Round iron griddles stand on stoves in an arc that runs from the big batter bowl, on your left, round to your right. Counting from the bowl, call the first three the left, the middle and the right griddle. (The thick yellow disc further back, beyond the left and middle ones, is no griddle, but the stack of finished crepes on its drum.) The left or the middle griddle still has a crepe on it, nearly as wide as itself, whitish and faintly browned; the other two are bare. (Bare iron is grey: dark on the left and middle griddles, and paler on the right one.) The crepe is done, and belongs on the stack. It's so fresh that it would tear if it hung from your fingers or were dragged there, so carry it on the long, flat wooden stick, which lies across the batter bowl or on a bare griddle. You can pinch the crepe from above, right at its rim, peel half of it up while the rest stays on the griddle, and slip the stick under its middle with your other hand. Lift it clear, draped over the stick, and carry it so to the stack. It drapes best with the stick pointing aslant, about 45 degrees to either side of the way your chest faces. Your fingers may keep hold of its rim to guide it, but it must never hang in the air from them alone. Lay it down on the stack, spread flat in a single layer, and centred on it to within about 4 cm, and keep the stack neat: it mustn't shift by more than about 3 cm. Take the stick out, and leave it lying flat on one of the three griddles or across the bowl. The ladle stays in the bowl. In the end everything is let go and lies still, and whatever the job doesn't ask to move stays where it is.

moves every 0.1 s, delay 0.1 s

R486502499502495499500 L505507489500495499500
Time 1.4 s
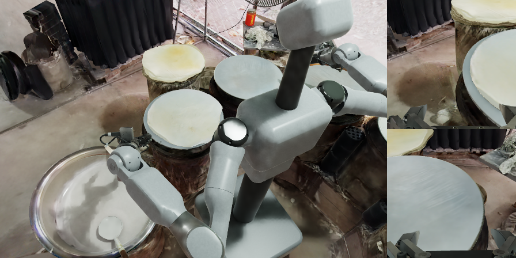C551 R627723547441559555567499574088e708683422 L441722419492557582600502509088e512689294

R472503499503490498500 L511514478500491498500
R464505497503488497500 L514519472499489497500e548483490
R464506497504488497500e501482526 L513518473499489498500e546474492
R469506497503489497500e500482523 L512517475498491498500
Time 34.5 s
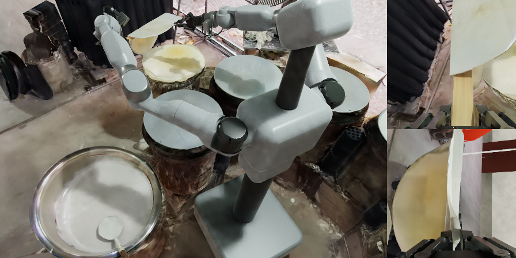C551 R470687580412531535473405515009e608639504 L410697551496568574577549459026e453662416

R498503524502499502492e490524507 L500505519
R499505520501500502492e492524506 L498509514501499502490
R495508521500499503492 L494516515502498503490
R497515517 L498524512
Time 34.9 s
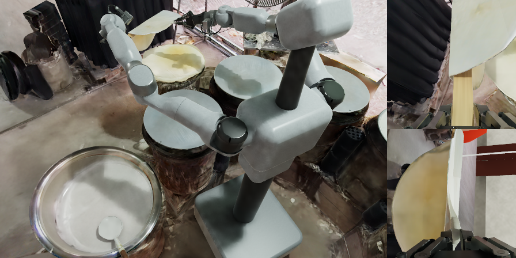C551 R469690590410528534475404512009e603649506 L409699559492565575576553462026e456663423

R498515509 L500526505
R500510501 L503525498499500498490
R503511498499500499492 L508525495498500497490
R510508494498500497492 L516523491497500496490
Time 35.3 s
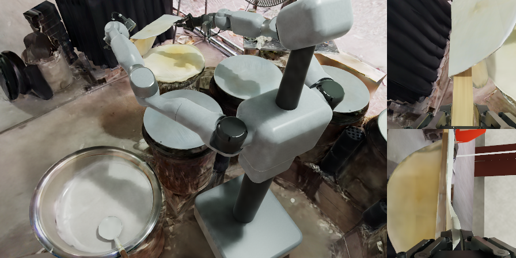C551 R468695594410527534475404512009e600654507 L410709561492566575576552462026e456668424

R514504491498500496492 L523522488497500494490
R516499489498499496492 L527520487497501493490
R515501487498499495492e521490501 L528519487497501493490
R514503488497499496492e519493501 L528520487496501493490
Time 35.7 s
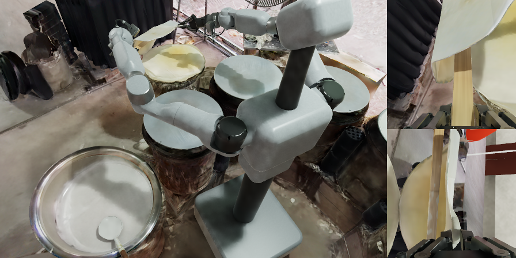C551 R475697591412534534469406515009e606650507 L419717556497570572581544461026e453671419

R511501488497499497492 L527521487496501493490e494502487
R508505490498499497492 L526523487496501492490e495501491
R506510493498499497491 L523527486495501492490
R503510495498500498492 L514519491496501494490
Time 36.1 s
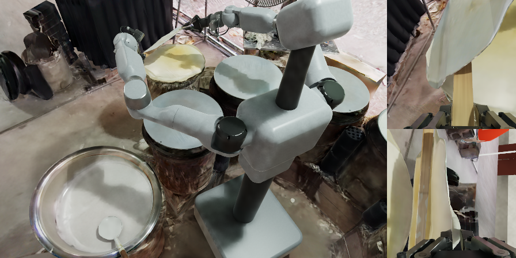C551 R480698588414539532464408517009e612647507 L430725552506573568585532458026e451673414

R502509496498500498492 L515521491496501493490
R503511495498500497491 L519524490495500491490
R502508496 L515521492496500494490
R502507496499499498491 L514517493497500494490e500498499
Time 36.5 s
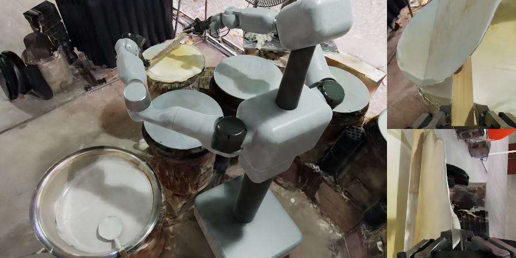C551 R481702587416543532461410519009e612647507 L436733548514576564588520457026e451675414

R503508497498499498491 L516517493497500493490e500496500
R502508498 L511520490496501495490
R501505499499500499491 L507513493497501497490
R502506498 L506511495498500497490
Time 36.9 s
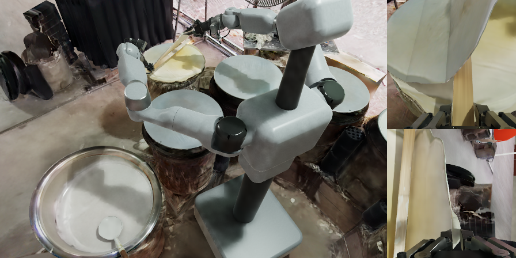C551 R482705586416546530459411520009e612647508 L441738546521577561589511456026e451675414

R501504498 L507511496498500497490
R501504498499500499491 L508512495498500497490e500496501
R500503498 L508509496498500497490e500493501
R500502499 L504508496
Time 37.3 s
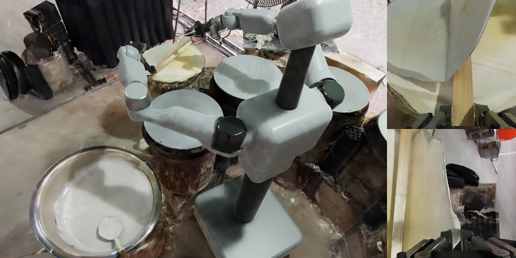C551 R483707586417548530457412521009e612647508 L444742544524577559590506456026e451675414

R499501499 L503506497499501499490
R500502499 L504506497499501498490
R500502498499500499491 L504507497
R500503498 L505507497499500498490e501494502
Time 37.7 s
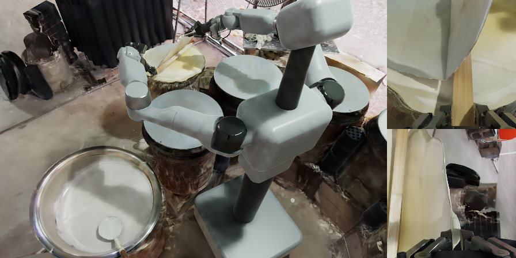C551 R483708586418548530457412521009e612647508 L445743544526577558589504455026e451674414

R499501498 L504506498e501492502
L499505498
L500502499
hold
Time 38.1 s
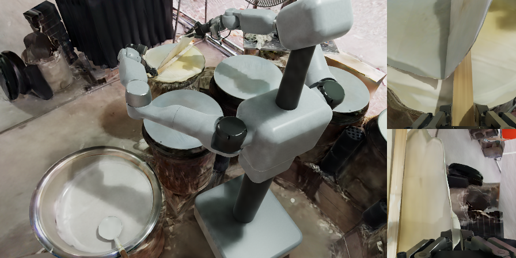C551 R484708586418549530456413522009e612647508 L446745543527577558590502456026e451673414

hold
L501502499
hold
hold
hold
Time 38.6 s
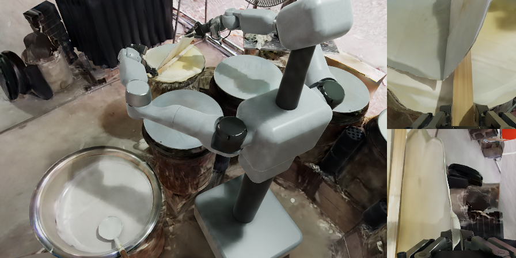C551 R483708586418549530456413522009e612647508 L447745543527577558589502455026e451673414

hold
L500500485498500497490
L501500470496500494490
L498500477497500496490
L500499477498500496490
L504499470497501494490
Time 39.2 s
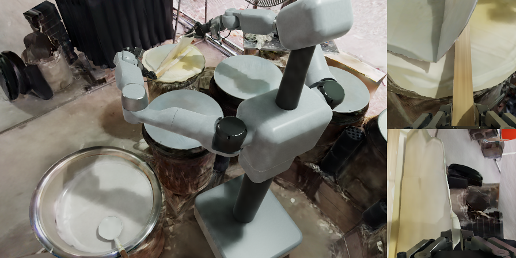C551 R483708586418549530456413522009e612647508 L447745534532577555589495455026e448672408

L499499473497500495490e494490482
L501499473497500495490e495488483
L502499467497501495490
L499499472497500496490
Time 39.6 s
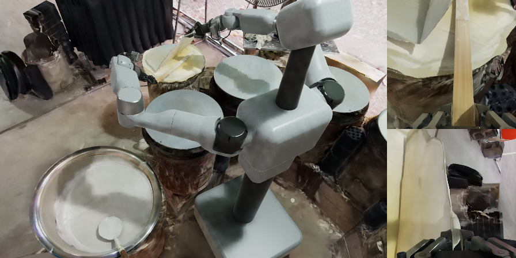C551 R483708586418549530456413522009e612647508 L448744523538577552588486455026e446669400

L500497473499502498490
L503495469501505499490
L499495466501505500490
R506507497499500498491 L500494466501506501490e497490473
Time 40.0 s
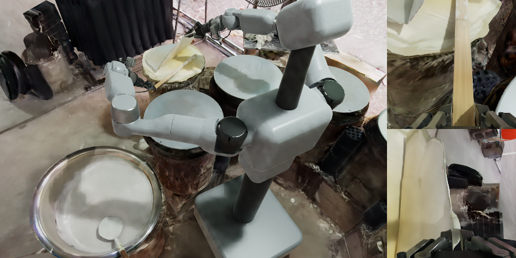C551 R483708586418549530456413522009e612647508 L447743510542576550586483452026e444668390

R513514494498500495491 L501492466502508502490e498490472
R517519492497500494491 L499493464502507502490
R510512495498500496491 L500496477502504501490
R511514494498500496491 L501495477502505501490
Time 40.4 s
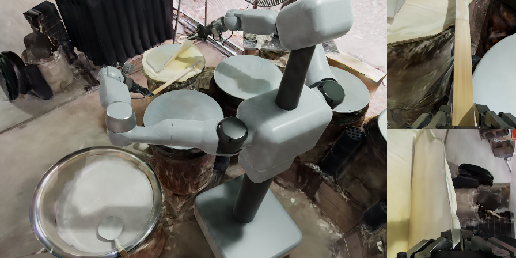C551 R488713584421554528452416524009e615646507 L447741497545576548582487444026e443665378

R516519492497500494491 L502494470502507502490
R520523490496500493491 L498492464503506503490
R512514494498500495491 L500495478502504502490
R510514494498500496491 L501495478502505501490
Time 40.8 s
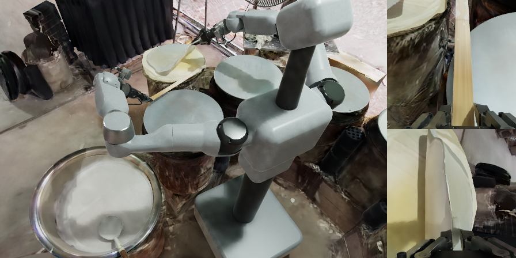C551 R494719581425560526446421527009e617645507 L446739485546576547578491438026e444665367

R513519493497500495491 L502494470502507502490
R517524491497500493491 L498493463502506502490
R511516494498500495491 L500494478502505501490
R507515495498499496491 L501496478502503501490
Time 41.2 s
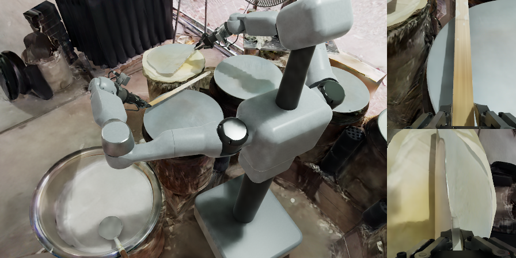C551 R498726578429566524440425530009e618645507 L446737474548575545572495431026e445666358

R508519496498499496491 L501496470502503502490
R510524496497500495491 L499495463503504503490
R507517497498500496491 L501496478502503502490
R506516497499500497491 L502497479502500501490
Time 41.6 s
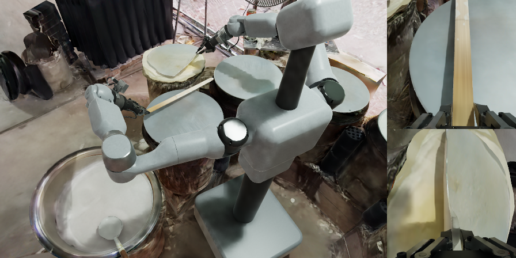C551 R501732577433571522436430532009e618646508 L446736462548576545569499428026e448668347

R508520497498500496491 L502497471503500502490
R510527495497500494491 L501498464504500502490
R506518497498500496491 L502497479503500502490
R505516498499500497491e500508502 L503502479500499500490
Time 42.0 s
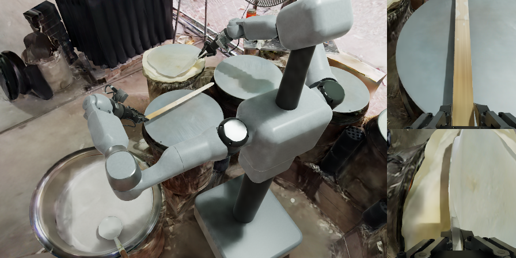C551 R504739575437575520433434533009e617648508 L447736450546575548569504428026e454672335

R508521497498500496491 L503505472
R510525496497500495491 L501508465499497499490
R506515498499500497491 L502505478
R505514498499500497491 L503506480499499499490
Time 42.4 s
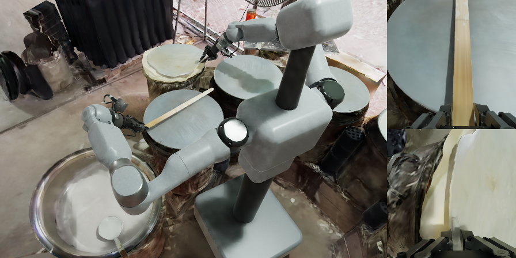C551 R507746574440578518430438535009e616650509 L447738440545575549571503430026e459675326

R506517497498500496491 L503508477499499499490
R507519496498500496491 L501510476499498499490
R505513498 L501507484
R503507499 L501509490
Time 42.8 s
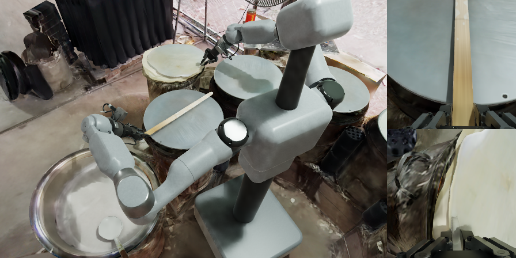C551 R508751573443580517428441536009e615652509 L448741431545575549572502431026e464677321

R502505500 L501512493499500499490
R502503500 L501513494
R502503500 L500510496
R502503500 L499508497e499492500
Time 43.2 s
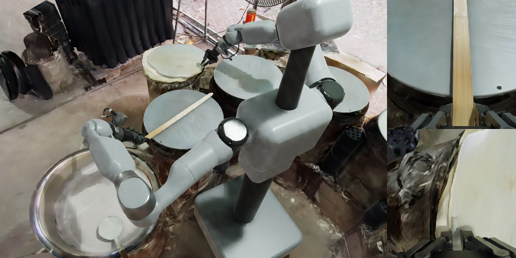C551 R509752573443581517428441536009e615652509 L449745429546575549572501431026e465677319

R502503500 L499508498e499492501
R501503500 L499507498
R501502500 L499506499
L499506499
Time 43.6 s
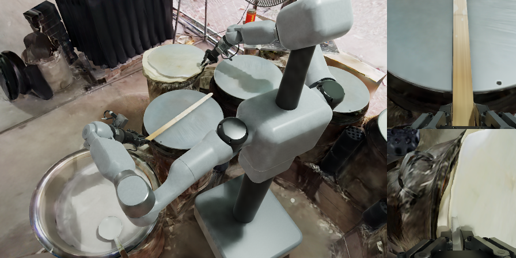C551 R509752573444581517427442536009e615652509 L449747429546574549572501431026e465675320

L499507499
L499507499
L499506499
L499506499
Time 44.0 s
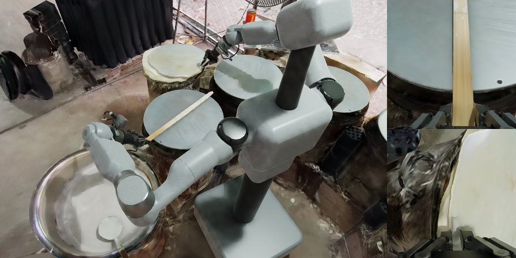C551 R509752573444581517427442536009e615652509 L449748429546574549572501431026e465675320

L499505499
L499505499
L499505499
L499505499
L499505499
L499505499
R500500500500500500514 L499505499498499501521
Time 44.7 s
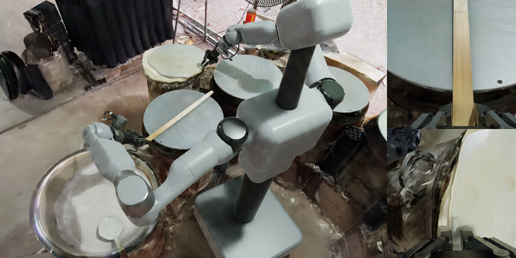C551 R509752573444581517427442536009e615652509 L449748429546574549572501431026e465675320

R500500500500500500511 L499505499498499501521
R500500500500500500508 L500504499499500500518
L501501500500500500505
hold
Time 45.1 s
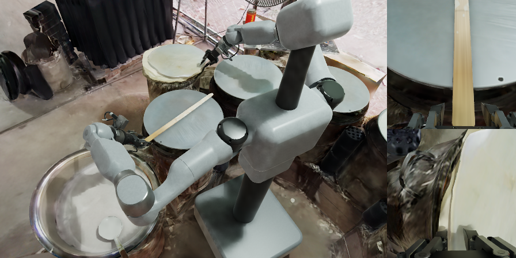C551 R509753573444581517427442536018e615652509 L449749429545575548573500431045e464675320

hold
hold
R502492499 L495490495499500500507
R505485498 L490479490499500500507
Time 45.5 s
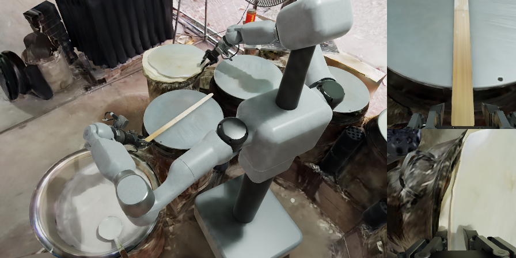C551 R509752573444581517427442536018e615652509 L449749428545575548573500431046e465675320

R507476498500500500508 L486472490500499501511
R508472497500500500508 L485471490500499501508
R507470497500500501509 L486471490500499501511
R507470496500500501506 L486472491500499502508
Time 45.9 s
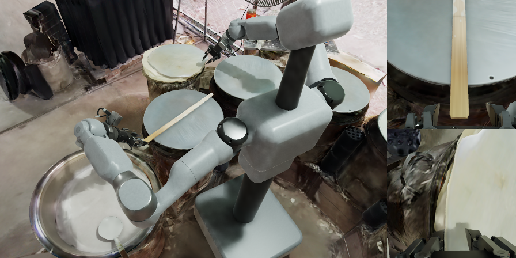C551 R513743572444581517427442536026e619647508 L444739423545576546573498432059e466676318

R505478496500500500507 L492483495500500501505e501492499
R501485497500500500505 L497493500e500489500
R500491496
R500492498
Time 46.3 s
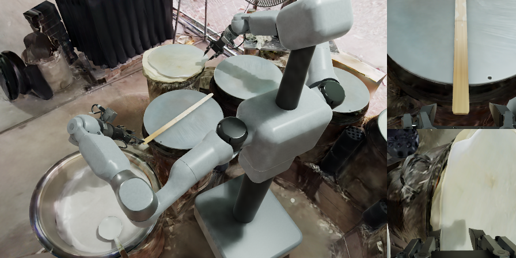C551 R515736572445582517426443536033e623642506 L442733421544577546573499432065e466674318

R500492498
R500492498
R500492498 Le501492499
R499493498 Le501490499
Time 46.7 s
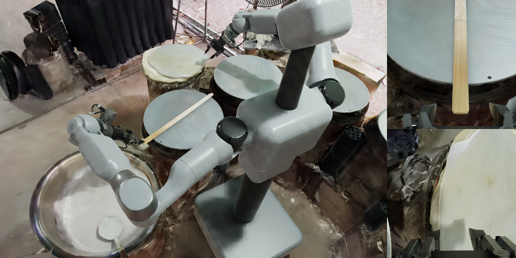C551 R516734571445582517426443536034e624641506 L442733421544577546573499432065e466674318

R499495498 L500501498
R498496498
R498497499
R498498499
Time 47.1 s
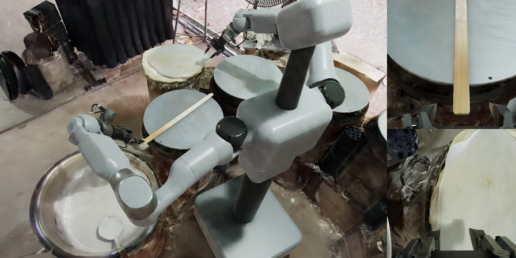C551 R517733571445582517426443536034e625641506 L442733421544577546573499432065e466672318

R498498499
R498498499
R499498499
hold
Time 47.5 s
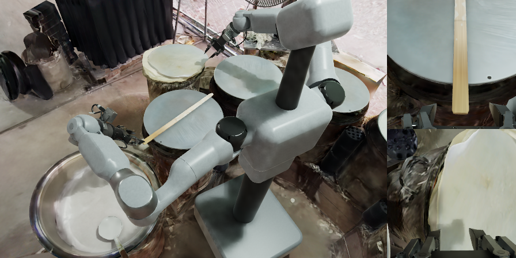C551 R516732571444581517427442536034e625641506 L442733421544577546573499432065e466672318

hold
hold
hold
hold
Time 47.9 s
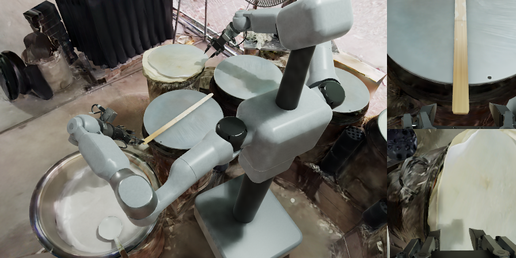C551 R516732571444581517427442536034e625640506 L442733421544577546573499432065e466672318

hold
hold
hold
hold
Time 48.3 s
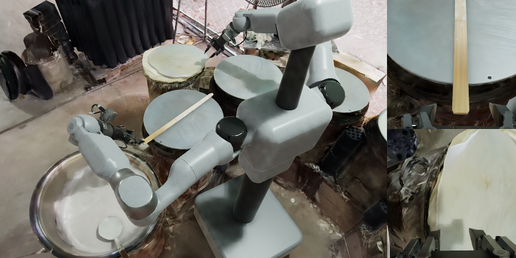C551 R516732571444581517427442536034e625640506 L442733421544577546573499432065e466672318

hold
hold
hold
hold
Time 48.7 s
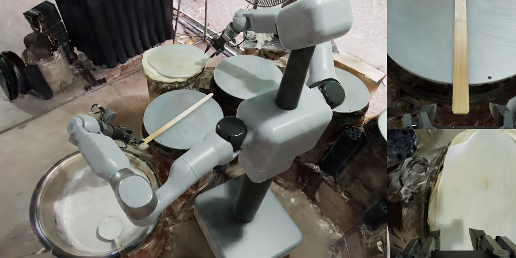C551 R516732571444581517427442536034e625640506 L442733421544577546573499432065e466672318

done
